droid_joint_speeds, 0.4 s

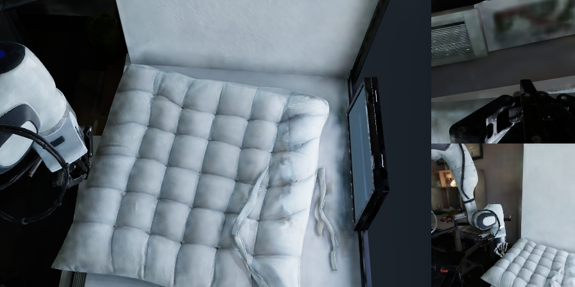R joints 40 27 -15 -140 -9 169 73, 451 187 26, 10 -9 -99, 63 77 -1, 0. Camera 489 -296 920, 21 43 -88, 90 -43 0

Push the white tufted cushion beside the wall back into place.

[-0.06, 0.01, 0.01, 0.04, 0.00, -0.02, -0.05, 1.00]
